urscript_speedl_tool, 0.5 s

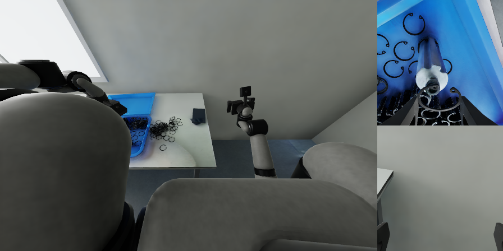R 271 329 527, 1 11 99, 99 -16 1, 89. L -330 320 330, 2 99 -12, -41 -10 -91, 35. Base. Camera 478, 0 71 71, 100 1 0

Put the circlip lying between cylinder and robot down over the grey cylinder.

speedl(in_tool([0.000, 0.000, 0.000, 0.00, 0.00, 0.00]), a=5) # right
rq_move(3) # right
speedl(in_tool([0.005, -0.011, 0.009, 0.00, 0.01, 0.00]), a=5) # left
rq_move(163) # left
set_base([0.000, 0.000, 0.000])
